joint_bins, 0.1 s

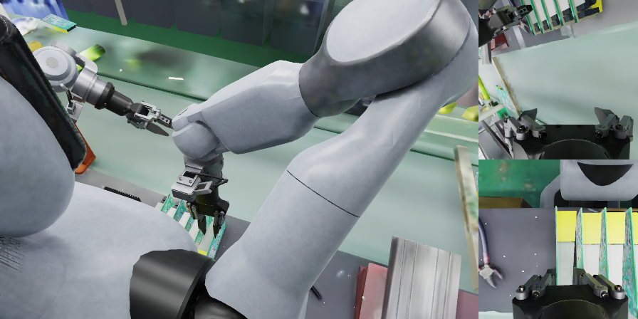R joints -108 -73 78 126 28 13 -56, 223 -69 69, -20 -6 -98, -4 100 -6, 26. L joints 100 16 -61 -118 36 -39 -1, 407 106 179, 22 -76 -61, 26 65 -71, 89. Camera -60 -243 755, 59 21 -78, 34 -94 0

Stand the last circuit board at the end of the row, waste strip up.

128 128 128 128 128 128 128 116 128 128 128 128 128 128 128 254
